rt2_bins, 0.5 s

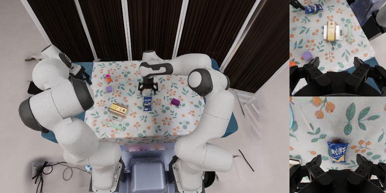R 495 -4 72, -42 1 -91, -1 -100 0, 85. L 425 393 239, -15 -40 -91, -93 36 0, 85. Camera -185 10 1137, 53 1 -85, 1 -100 0

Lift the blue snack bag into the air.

0 114 129 98 128 128 128 1 128 128 128 128 128 128 0
